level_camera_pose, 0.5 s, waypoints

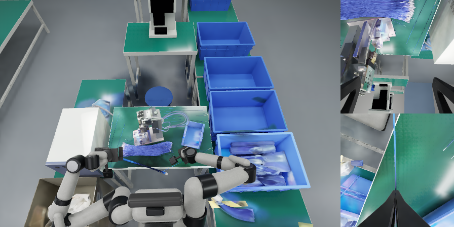R 106 1224 405, 7 100 0, -42 2 91, 1. L -298 953 357, 3 83 56, -100 4 -2, 89. Camera 1288, 0 85 53, 100 0 0
R526806351507600500458502591001 L426738339503583556400504498089

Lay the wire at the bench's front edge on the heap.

R507797340518598511416510553000
